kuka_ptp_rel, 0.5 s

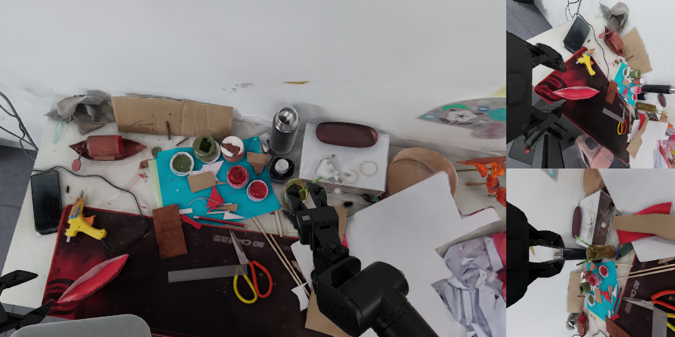R joints -17 -81 32 -130 88 -28 32, 465 -255 219, 70 23 -67, -30 95 2, 24. L joints 75 21 38 -144 5 20 -48, 149 312 119, 43 -43 -79, -70 -71 0, 71. Camera 226 -178 1207, 26 4 -96, 15 -99 0

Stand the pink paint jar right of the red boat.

R: PTP_REL {A1 -1.07, A2 -2.32, A3 -1.44, A4 -1.69, A5 -3.53, A6 -0.35, A7 0.95}
R: GRIP(74.8)
L: GRIP(71.5)
